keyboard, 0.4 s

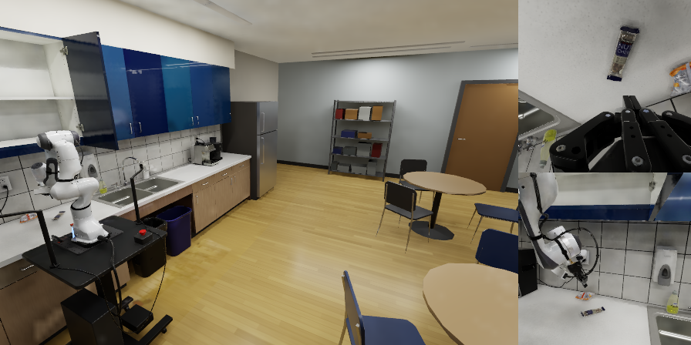R -1641 759 1815, -24 87 43, -87 0 -49, 4. Camera 970, 0 29 96, 100 0 0

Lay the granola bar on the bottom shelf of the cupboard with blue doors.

> a17 f59 w14 e5 z59
